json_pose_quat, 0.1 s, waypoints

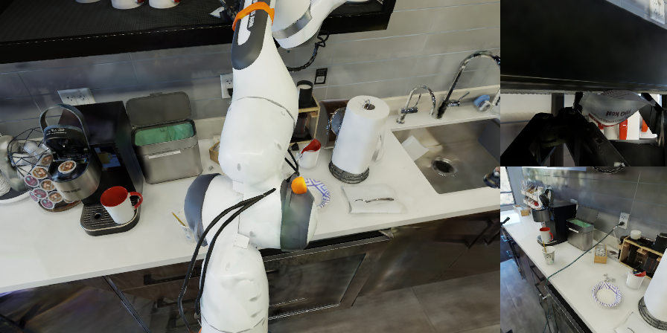R 753 -76 669, 71 57 -41, -62 78 0, 58. Camera -137 -14 1008, 68 -8 -73, -13 -99 -1
{"arm": {"position": [0.753, -0.076, 0.669], "rotation": [0.514, -0.277, 0.791, 0.181], "gripper": 0.058}}

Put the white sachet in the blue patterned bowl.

{"arm": {"position": [0.741, -0.085, 0.688], "rotation": [0.512, -0.277, 0.792, 0.182], "gripper": 0.018}}
